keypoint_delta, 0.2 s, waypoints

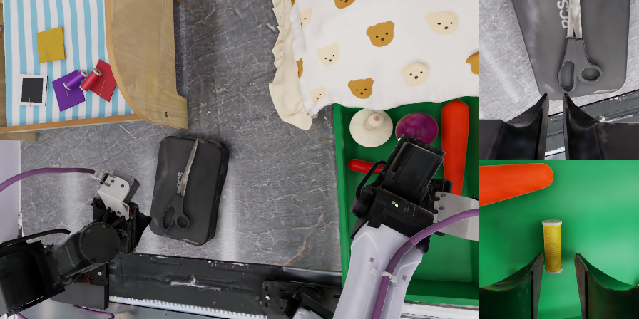R 133 647 -77, 52 85 -10, -13 -4 -99, 37. L -373 540 -120, 12 92 38, 94 1 -34, 14. Camera 675, -29 96 0, 96 29 0

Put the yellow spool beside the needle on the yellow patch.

R498502503504497510503500501 L494482501496499503505499501
